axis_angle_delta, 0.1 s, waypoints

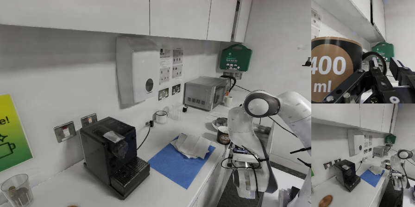R 188 361 56, 72 39 57, 48 -88 0, 25. Camera -785 232 600, 71 60 -36, 65 -76 0

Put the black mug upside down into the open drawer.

position: 0.1 0.0 0.0; rotation: 0.11 0.85 -0.52 0.4; gripper: 0.0
